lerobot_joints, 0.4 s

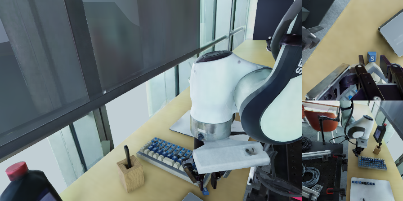R joints 25 34 -1 -132 2 166 71, 463 202 32, 0 0 -100, 76 66 0, 32. Camera 352 557 450, 56 -72 -41, -81 -57 -9
{"j1.pos": 24.6, "j2.pos": 33.9, "j3.pos": -0.8, "j4.pos": -131.8, "j5.pos": 1.6, "j6.pos": 165.7, "j7.pos": 71.5, "grip.pos": 36}

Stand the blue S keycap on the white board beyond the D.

{"j1.pos": 24.8, "j2.pos": 36.3, "j3.pos": -0.9, "j4.pos": -130.7, "j5.pos": 1.7, "j6.pos": 167.4, "j7.pos": 71.8, "grip.pos": 37}
